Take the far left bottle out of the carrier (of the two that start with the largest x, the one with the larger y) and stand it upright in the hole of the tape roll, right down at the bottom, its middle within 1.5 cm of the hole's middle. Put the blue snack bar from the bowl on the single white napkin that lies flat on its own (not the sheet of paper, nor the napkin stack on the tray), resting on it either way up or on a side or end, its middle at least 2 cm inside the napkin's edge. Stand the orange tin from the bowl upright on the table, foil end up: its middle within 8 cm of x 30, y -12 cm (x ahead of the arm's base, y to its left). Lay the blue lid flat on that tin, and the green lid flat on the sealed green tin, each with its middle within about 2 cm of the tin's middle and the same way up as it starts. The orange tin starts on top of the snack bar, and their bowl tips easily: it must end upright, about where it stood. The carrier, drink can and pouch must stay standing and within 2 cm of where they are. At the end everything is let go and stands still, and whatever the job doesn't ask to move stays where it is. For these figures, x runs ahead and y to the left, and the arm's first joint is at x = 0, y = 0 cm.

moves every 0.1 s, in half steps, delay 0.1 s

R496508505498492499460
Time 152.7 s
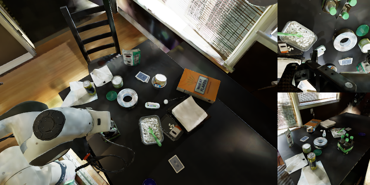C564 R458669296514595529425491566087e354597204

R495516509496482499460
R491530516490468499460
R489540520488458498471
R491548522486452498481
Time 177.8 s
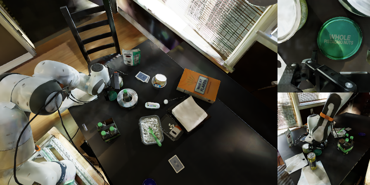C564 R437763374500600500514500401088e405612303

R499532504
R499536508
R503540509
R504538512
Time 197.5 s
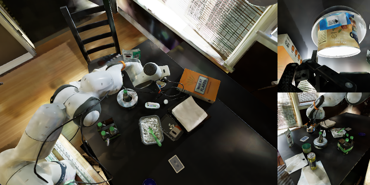C564 R533742399526588539417500556088e434642305

R521532520
R524528523
R524528523
R520524521
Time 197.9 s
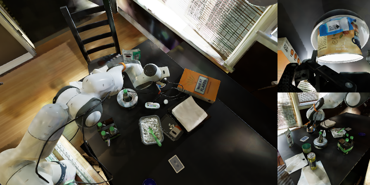C564 R534746399527588539418500557088e434645305

R518524521
R518524521
R518524523
R518524523
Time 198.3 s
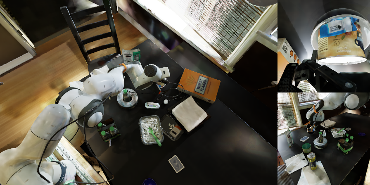C564 R535748400527588539418500557088e435648306

R517520520
R513516517
R512514514
R511512512
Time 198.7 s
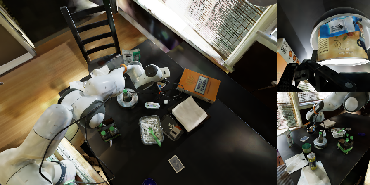C564 R536750401527588539418500557088e436651306

R511510512
R509510511
R511506512
R508500513
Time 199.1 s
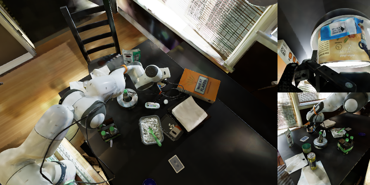C564 R536751401527588539418500557088e436653306

R507494511
R504492508
R501494503
hold
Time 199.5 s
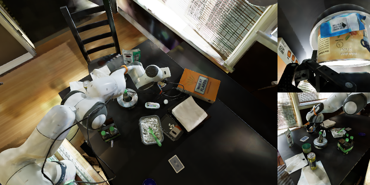C564 R537751403527588540417500556088e437655306

hold
R499500496
R499500496
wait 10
R496500499500500500482
R498500499500500500482
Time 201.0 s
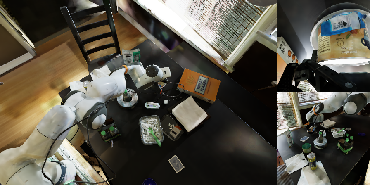C564 R537751403527588540417500556086e437655306

R498498499500500500484
R498498499500500500485
R498498499500500500485
hold
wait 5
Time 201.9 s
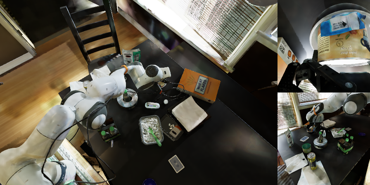C564 R537751403527588540417500556085e437655306

hold
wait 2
R503482505
R506466508
R509450511
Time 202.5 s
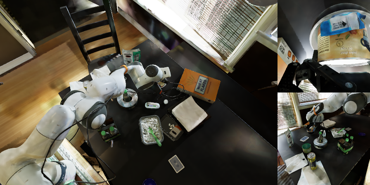C564 R537750403527588540417500556085e436654306

R508438513
R504426508
R499418502
R486414479
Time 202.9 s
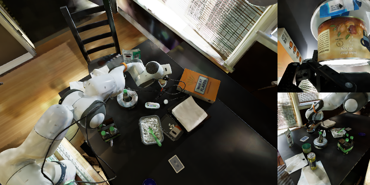C564 R538743404528587540417501556085e436651305

R476410458499498504490
R463430433501488503490
R459446415504478501490
R453462407508472503490
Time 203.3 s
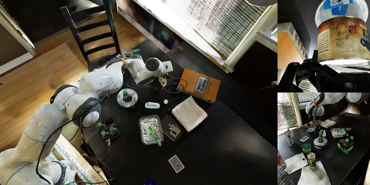C564 R537733399527587540416501555085e434638303

R452472402511472504490
R455474401512472502490
R457472402513472500490
R469472429511480499490
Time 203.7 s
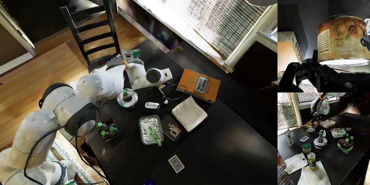C564 R530732385520587545410498543085e436624294

R474470431511480497490
R477468429513480498490
R480470420515480499490
R492470434513486498490
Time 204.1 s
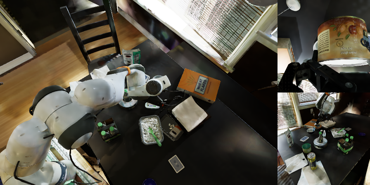C564 R523731374513586550405496532085e437615284

R495468431513486498490
R492468430514482496490
R487468424515480499490
R495468439513484498490
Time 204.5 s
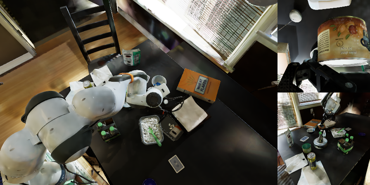C564 R518731361507584553402495521085e438608274

R498464436515484501490
R496462436517482499490
R492462428517480499490
R501462446515486499490
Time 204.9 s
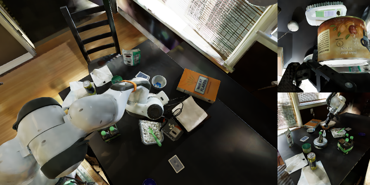C564 R514731349500583556401494510085e438604267

R502460444517486499490
R500460443518484497490
R497460434520480498490
R506460449518486497490
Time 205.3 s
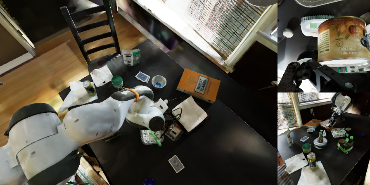C564 R509731339494582558400492501085e436601261

R505460447518486497490
R501460446518484496490
R495460437518482496490
R507460452518488496490
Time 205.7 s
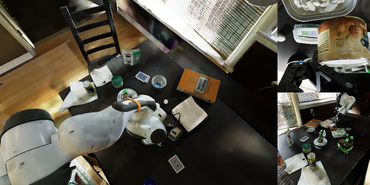C564 R504731329487579560401491490085e435598256

R507462447516486495490
R504464444516484495490
R497466434518480496490
R507466447515484494490
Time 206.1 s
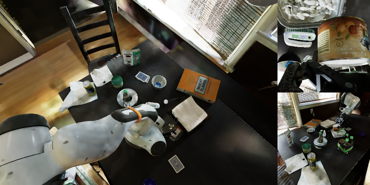C564 R498730319481576562402491481085e433596252

R504468442515484494490
R499470441515482494490
R490472434515478494490
R502472448513484494490
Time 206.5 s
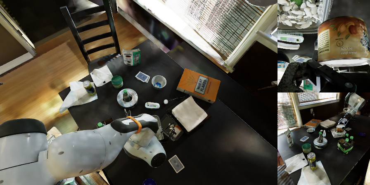C564 R491730308473573562405491470085e431594248

R500472448515484494490
R495474444515482492490
R487476437515478492490
R502476450513484492490
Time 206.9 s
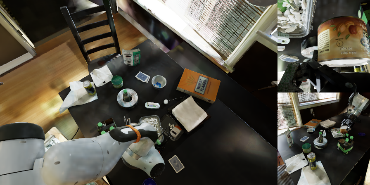C564 R483731299466571562409491460085e430593245

R500476448513484492490
R495478446515482492490
R485480436515480492490
R500480449513486494490
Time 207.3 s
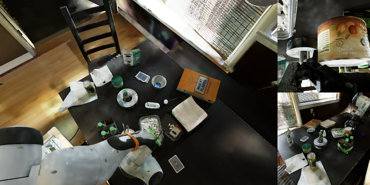C564 R476732292460569561413492452085e429592243

R500488448515482492490
R499496447515478492490
R493504443517474493490
R497526446515482492490
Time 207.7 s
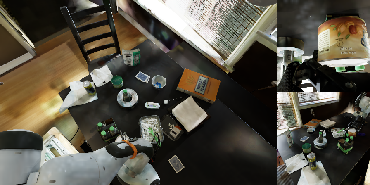C564 R467733282452566558420494440085e429593240

R505546453513490494490
R516552463510496495490
R531568476508498494490e564548460
R544576487507500492490e569556455
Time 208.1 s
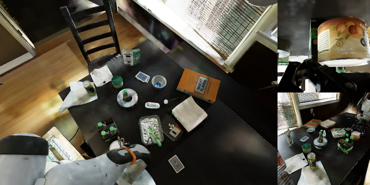C564 R460740276448564557423495436085e432595238

R552576496507502492490
R556560502509502492490
R560552503509502492490
R566546503508502490490e547548454
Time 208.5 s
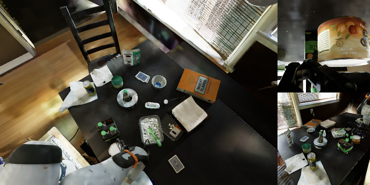C564 R458749275448564556424495435085e438599235

R568542504508504490490e542546449
R568532504507504492490
R567528501506506494490
R569526502506506494490
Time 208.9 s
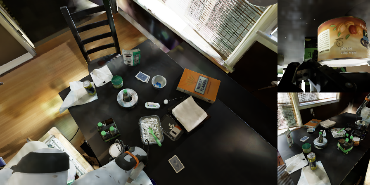C564 R458753275448564556425496434085e441603232

R568524504506506494490e527538450
R568524505506506494490e525540443
R566526503506508494490
R568524504506508494490
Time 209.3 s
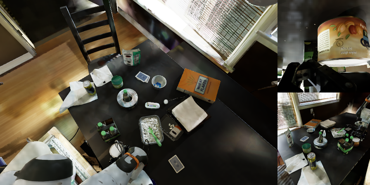C564 R458756275447564556425496434085e443605229

R568520504506508494490
R568514505504508493490e517532461
R568510505504508493490e514528465
R568506504504508493490
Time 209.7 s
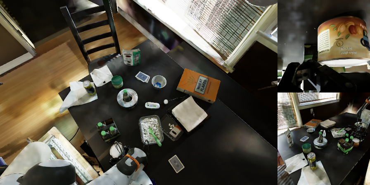C564 R458758275447564556425496434085e444607226

R566506503506508494490
R561506501504508495490
R551506500504506495490
R534504501
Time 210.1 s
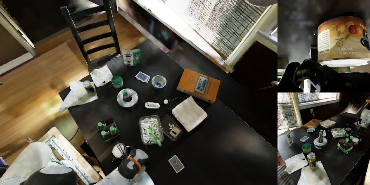C564 R463758276450564558423499436085e445609223

R518500502
R506498502
hold
R496496499
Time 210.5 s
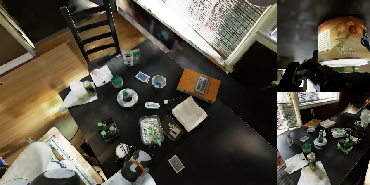C564 R467759276452564560422500437085e446610221

R496496499
R495496496
R495496496
R497496497
R495496496
R495496496
R497496497
R497496497
R497496497
R497498497
R497498497
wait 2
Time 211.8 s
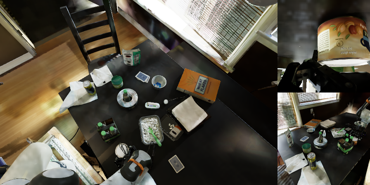C564 R466758276452564559423500437085e445610221

hold
hold
hold
R501500503500500500514
hold
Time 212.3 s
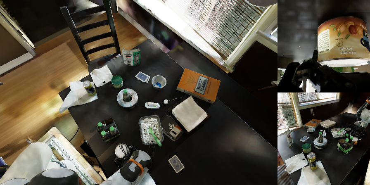C564 R466758275452564559423500437085e445610222

hold
hold
hold
hold
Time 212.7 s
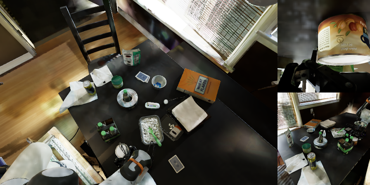C564 R466758275452565559423500436088e445609222

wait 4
R506494494495500496500
R513486485492500493500
R520478477487500489500
R522474471484500486500e461460504
R521472469480500485500e454456504
R519470468478498482500
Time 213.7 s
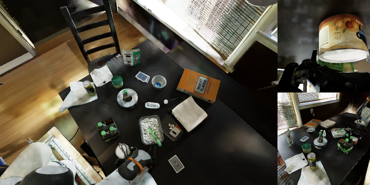C564 R469755273454569556422500437088e442606223

R523462463477500480500
R524456459475500479500
R530460453473506480500
R535466451471514484500
